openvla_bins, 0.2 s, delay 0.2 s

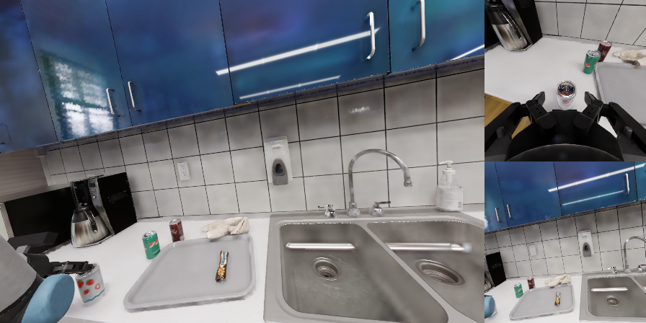R -511 331 464, 3 56 83, 99 -14 6, 85. Camera 429, -14 -98 -11

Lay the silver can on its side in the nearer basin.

128 133 131 128 128 128 254
